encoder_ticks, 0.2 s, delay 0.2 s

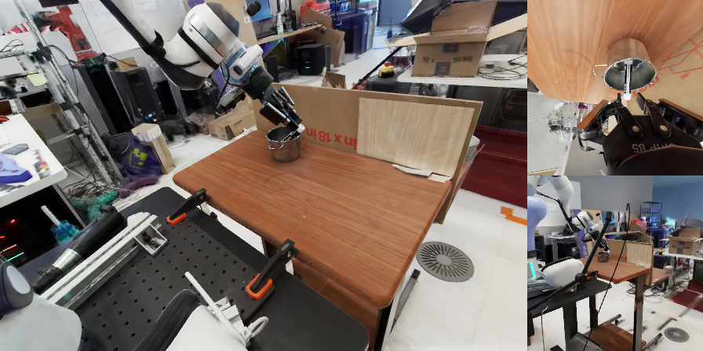R joints 47 36 -31 -113 -39 143 117, 629 88 96, 29 -56 -78, 88 47 0, 39. Camera 161 -337 359, 52 66 -55, 71 -68 -14
2578,2461,1698,763,1600,3679,3375,39

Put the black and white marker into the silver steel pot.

2619,2350,1697,743,1599,3582,3344,81
